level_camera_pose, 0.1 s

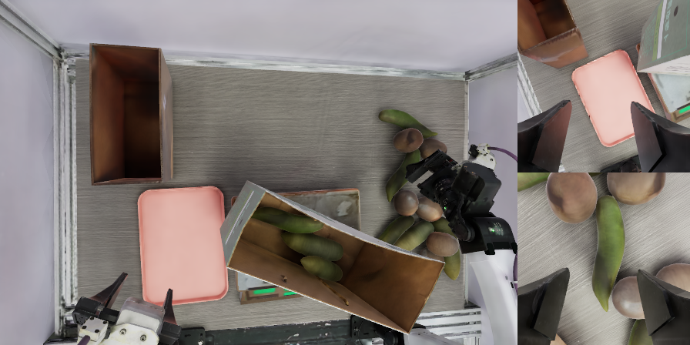R 556 734 -15, 32 79 52, 84 1 -54, 73. L -86 471 -172, 29 64 72, 93 0 -38, 65. Camera 852, 17 99 -1, 99 -17 0
R639684246532579552584501446073 L479618207529564572593500462065

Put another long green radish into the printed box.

R643686247538578550580500439073 L479618207529564571593500462065
